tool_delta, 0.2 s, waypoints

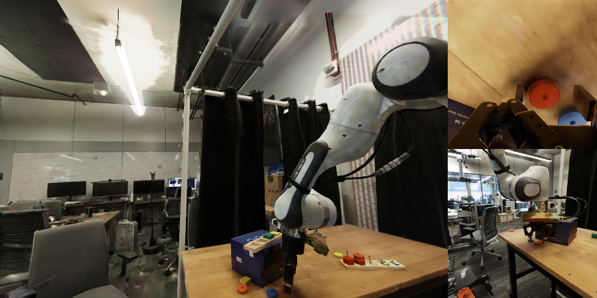R 200 370 662, -16 99 5, -43 -2 -90, 54. Camera 389, 1 -15 99, 100 5 0

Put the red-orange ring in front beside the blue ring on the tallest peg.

R495496504502499501501
